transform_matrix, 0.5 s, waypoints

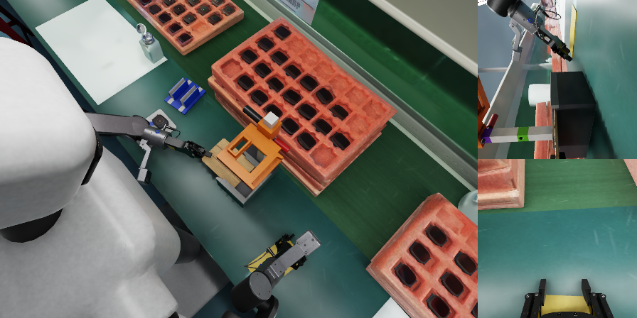R 292 -281 15, 67 -6 -74, -9 -100 0, 47. L 268 88 68, 48 -88 0, 1 0 -100, 4. Camera 142 -195 851, 23 26 -94, 75 -66 0
right matrix: 0.733 -0.093 0.674 0.292 -0.071 -0.996 -0.061 -0.281 0.677 -0.003 -0.736 0.015; gripper: 0.047
left matrix: -0.878 0.005 0.479 0.268 -0.479 0.000 -0.878 0.088 -0.004 -1.000 0.003 0.068; gripper: 0.004

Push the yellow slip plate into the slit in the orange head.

right matrix: 0.743 0.080 0.665 0.245 0.057 -0.997 0.057 -0.266 0.667 -0.004 -0.745 0.010; gripper: 0.048
left matrix: -0.874 0.000 0.487 0.271 -0.487 -0.003 -0.874 0.043 0.001 -1.000 0.002 0.070; gripper: 0.000
